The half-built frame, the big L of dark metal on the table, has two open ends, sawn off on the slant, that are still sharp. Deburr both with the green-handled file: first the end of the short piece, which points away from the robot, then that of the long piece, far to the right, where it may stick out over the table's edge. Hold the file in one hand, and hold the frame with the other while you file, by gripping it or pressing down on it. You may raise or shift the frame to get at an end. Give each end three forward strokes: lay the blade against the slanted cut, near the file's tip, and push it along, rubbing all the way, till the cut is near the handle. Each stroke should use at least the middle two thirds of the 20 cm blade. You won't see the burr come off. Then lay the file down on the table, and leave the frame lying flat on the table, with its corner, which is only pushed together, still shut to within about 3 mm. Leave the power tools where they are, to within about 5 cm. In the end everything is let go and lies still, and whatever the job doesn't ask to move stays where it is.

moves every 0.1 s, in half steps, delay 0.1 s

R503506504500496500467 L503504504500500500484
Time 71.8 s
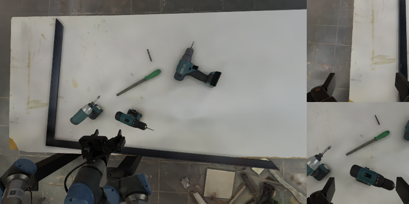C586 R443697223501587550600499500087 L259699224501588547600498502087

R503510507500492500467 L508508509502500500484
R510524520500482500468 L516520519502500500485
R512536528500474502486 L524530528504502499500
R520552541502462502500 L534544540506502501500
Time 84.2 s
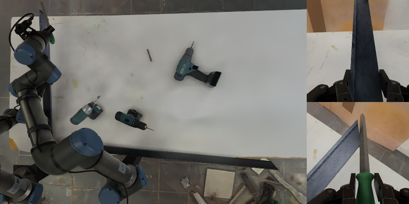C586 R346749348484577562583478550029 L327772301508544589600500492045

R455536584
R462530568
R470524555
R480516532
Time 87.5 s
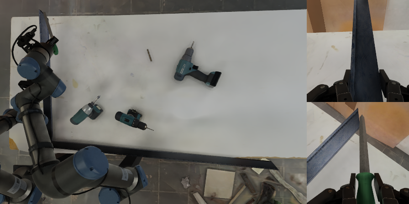C586 R356740330482578560582477553029 L327772301508544589600500492045

R476522535
R469528551
R459536573
R457542582
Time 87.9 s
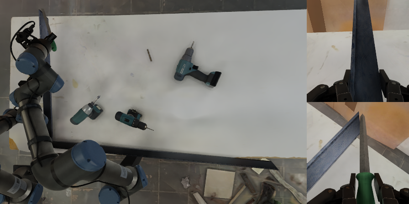C586 R352743336482578561582477553029 L327772301508544589600500492045

R452546589
R451548591
R452546589
R453544585
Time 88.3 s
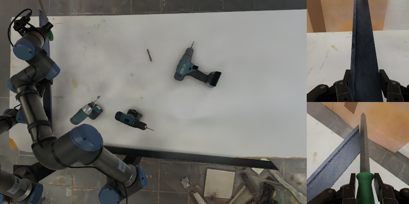C586 R343750352482578561582477553029 L327772301508544589600500492045

R462538567
R468534555
R480526534
R484520523
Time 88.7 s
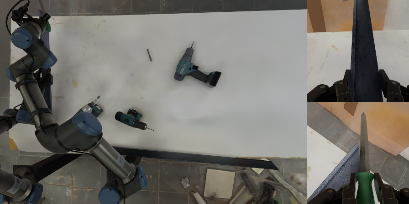C586 R337755365482578561582477553029 L327772301508544589600500492045

R501506506
R512496500
R537474458
R553452425
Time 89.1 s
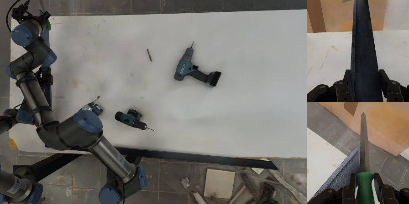C586 R338755366482578560582478553029 L327772301508544590600500491045

R566440387
R568440377
R565446375
R560450380
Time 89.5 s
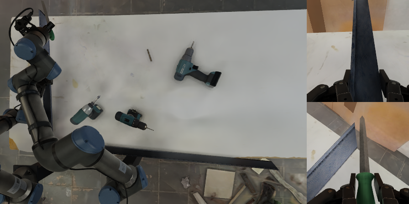C586 R351744344482578560582478553029 L327772301508544590600500492045

R544462412
R532474435
R513488473
R506496487
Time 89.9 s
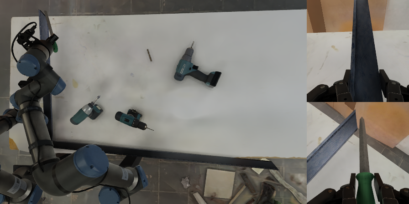C586 R357738331482578560582478553029 L327772301508544590600500492045

hold
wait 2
R496508499501502504490
R493514497502502510490
R489518496500502510490
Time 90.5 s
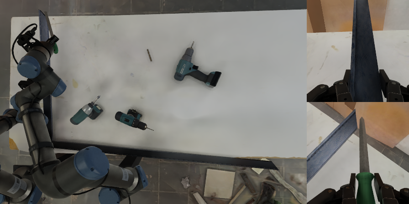C586 R357738330482577561582478553029 L327772301508544590600500492045

R485518495
R485516505
R484514513
R478522535
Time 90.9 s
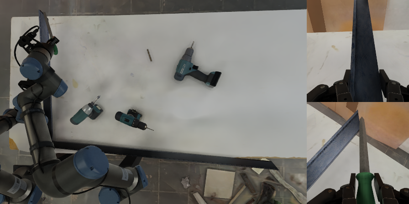C586 R355740330479577561583481552029 L327772301508544589600500492045

R471528550
R459538573
R455542584
R451544591
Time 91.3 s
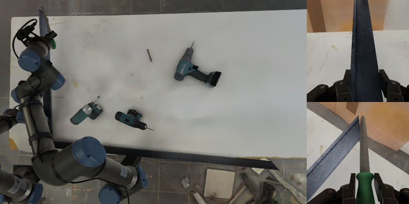C586 R349745340479577561583481552029 L327772301508544589600500492045

R451546593
R452546589
R455544584
R462538568
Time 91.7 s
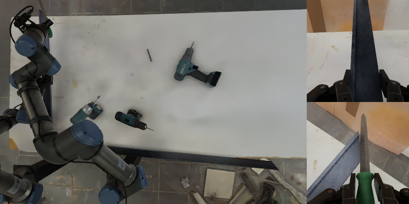C586 R341751357479577561584481552029 L327772301508544589600500492045

R468532555
R480526534
R486520521
R502506508
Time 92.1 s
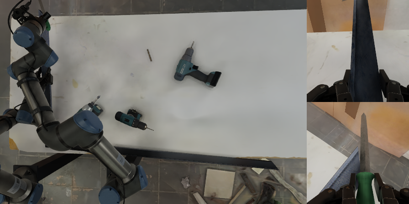C586 R336755366479576561584481552029 L327772301508544589600500492045

R513496502
R537474460
R554452424
R567438385
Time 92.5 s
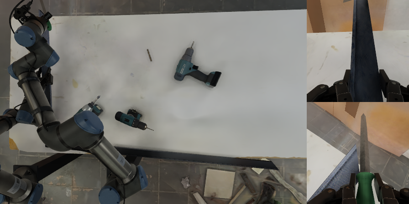C586 R339754363479577560583481552029 L327772301508544590600500491045

R570436376
R569444372
R562446380
R546462410
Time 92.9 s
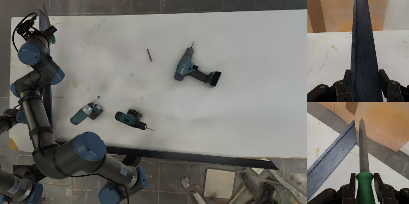C586 R352743341479577560583481552029 L327772301508544590600500492045

R532470437
R515486473
R506494487
hold
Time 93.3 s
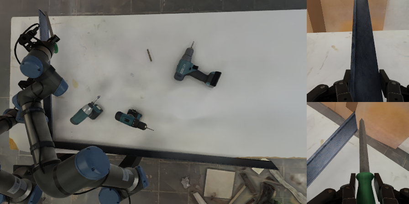C586 R357738331479577560583481552029 L327772301508544590600500492045

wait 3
R508498498 L500508502498500500490
R513496495500504500490 L501514504
R533490492500510500490 L501532506492500502490
R546488487500516502490 L500546508490500502490
R570482480498522502490 L500560510484502501490
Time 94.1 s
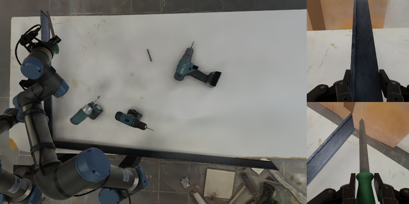C586 R361737330481577561585481549029 L327775301507546588600500492045

R583478476498526502490 L500568510484502501490
R600472470498530502490 L500572508482500501490
R608472467499532504490 L502574508484500501490
R613472464499536504490 L501566506486500501490
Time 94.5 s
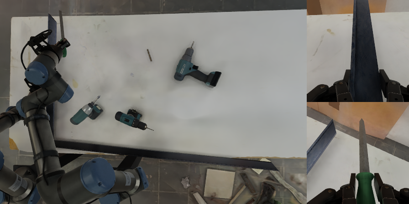C586 R376733325490577563592483534029 L327787303508555583600500491045

R611474464499536504490 L501562504486500501490
R611474462501536504490 L498544500490500502490
R613476464501534504490 L498532500492500502490
R613476462499536504490 L500516500498500500528
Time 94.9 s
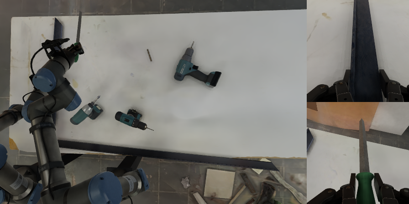C586 R396728318502577564598486513029 L327796304507561579600500491045

R613478462499536504490 L500510500498500500528
R610478460499536504490 L500492500500500500528
R612480458501534504490 L500480498498500500521
R612480458501534504490 L502442498500500500509
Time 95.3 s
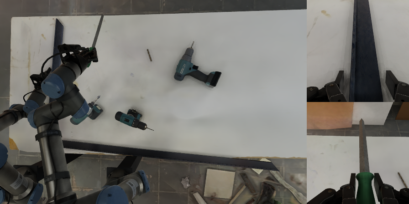C586 R416724311515577562599489491029 L327796304507562578600500491069

R612482458501534504490 L501418494
R610482458501536504490 L510384476500508500500
R612484456501536506490 L515372460498514500500
R611486454501536506490 L524366434498522500500
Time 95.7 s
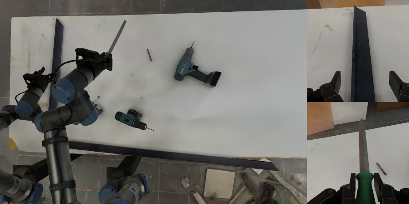C586 R436720304526577558595492469029 L328780302509562578599500489073

R611488454501534504490 L528374423496524501500
R611488452501534504490 L533380410496528501500
R611490452501534504490 L533380410496530501500
R610492450501534504490 L535382408496530501500
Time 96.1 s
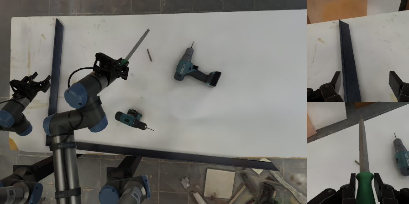C586 R456718295535578552586495449029 L334757288521563575596500473073

R608494450501534504490 L539384407496530501500
R608494448501534504490 L553394404496530503500
R608496448503536504490 L564402400498532502500
R608498446503536504490 L582418396498532502500
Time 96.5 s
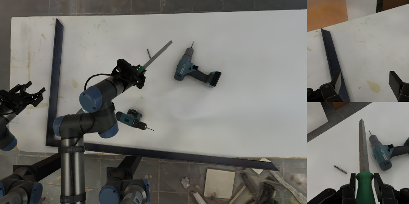C586 R476717286544579544573497432029 L342736271534565568589500455073

R608498446503534504490 L592428396498532500500
R607500444503532504490 L604446398496532503500
R607500444503534504490 L611454401496532503500
R605500443502534502490 L618468404496530503500
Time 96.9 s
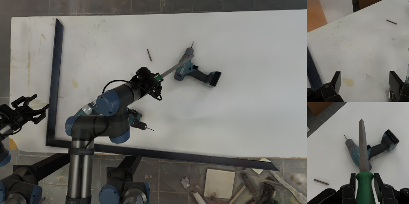C586 R495716277550579535557500418029 L359723252546567559579501438073

R605502441502534502490 L622476405498528500500
R605502441502532502490 L624486406498528502500
R605504441503534504490 L627492408498526502500
R605504441503534504490 L628502414496526503500
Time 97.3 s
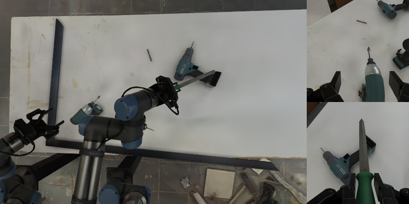C586 R514716266556579526538503408029 L381719235555568549566501425073

R603506441504534501490 L630508415496524503500
R602504439504532501490 L631514417496524503500
R602504439502532502490 L633518417498524502500
R602504437502532502490 L633526421498524502500
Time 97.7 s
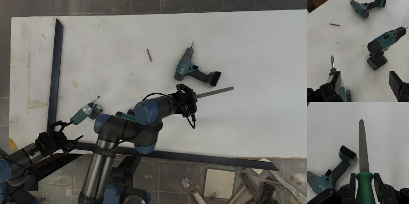C586 R533717255559579516518506402029 L404720219561569539553501416073

R602506437502532502490 L634532423498524502500
R601506435504532501490 L632540425498524502500
R602506437504532501490 L631546428498524502500
R600506436504532501490 L631554432498524502500
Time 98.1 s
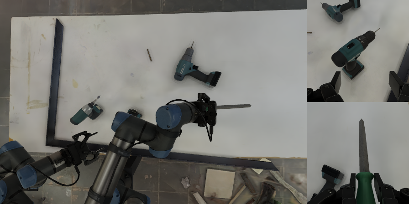C586 R551717243560579505498508400029 L428725205565570529540501408073

R600506436502532502490 L630558434498522502500
R601506433502532502490 L628568436498522502500
R599508434502532500490 L627572439499522504500
R599508434504532499490 L623582443499522504500
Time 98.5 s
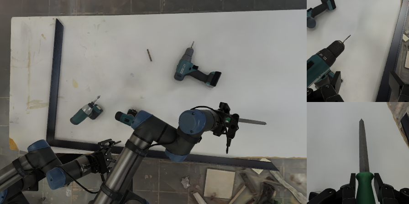C586 R569718231560580495478510403029 L452735193568571519527500404073

R599508434504532499490 L624584445498522502500
R599508434504532501490 L618592448498522502500
R599508432502532502490 L617594453498522502500
R599508432502532502490 L614602455499522504500
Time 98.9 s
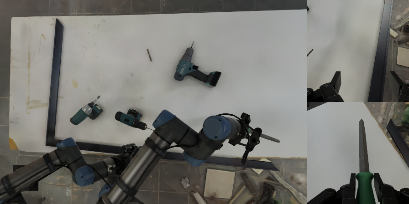C586 R587719219558580485459513410029 L474750183568572509513500401073

R597508432504532499490 L612606458498520502500
R591508435504528499490 L606612461500520502500
R584508441504526499490 L603612466500518502500
R570508452502522502490 L588602473500516502500
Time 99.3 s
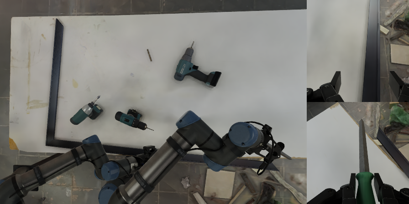C586 R604720207555580476443515419029 L494768176568573500500500400073

R557508460502520502490 L575590477498514502500
R537506472500512500490 L548566485498510502500
R525506481500508500490 L532546488498506502500
R511504492 L513524493
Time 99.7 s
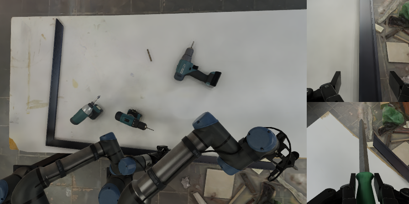C586 R613720201552581472434516426029 L507782173567574495492500400073

R506504497 L506514497
R502504500 L500508498
R502504500 L500506498
R502504500 L500506498
L500506500
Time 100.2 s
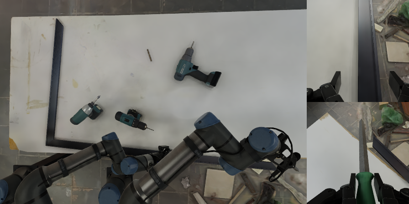C586 R614720200552581471434516427029 L508784172567574494492500400073

hold
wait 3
L499508496
L498516492
L498538488
